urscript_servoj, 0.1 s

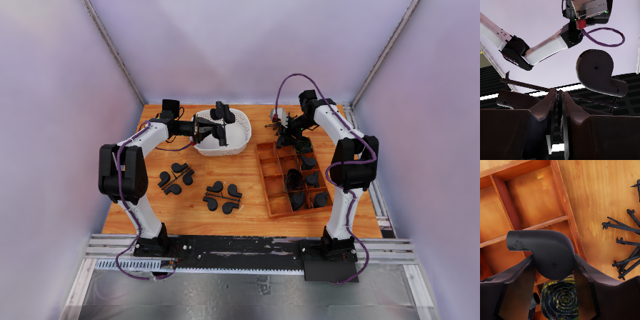R joints 9 120 102 -57 -34 -69, 435 -171 108, 12 58 -80, 99 -14 4, 40. L joints -4 107 76 -21 79 -111, 379 102 257, 4 -99 -15, 96 0 29, 4. Camera -110 -2 853, 51 3 -86, 2 -100 -2
servoj([0.1534, 2.0898, 1.7842, -1.0015, -0.5915, -1.2096]) # right
rq_move(140) # right
servoj([-0.0769, 1.8588, 1.3277, -0.3672, 1.3765, -1.9445]) # left
rq_move(244) # left

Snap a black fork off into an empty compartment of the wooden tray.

servoj([0.1410, 2.1459, 1.8081, -1.0423, -0.5465, -1.2239]) # right
rq_move(255) # right
rq_move(255) # left
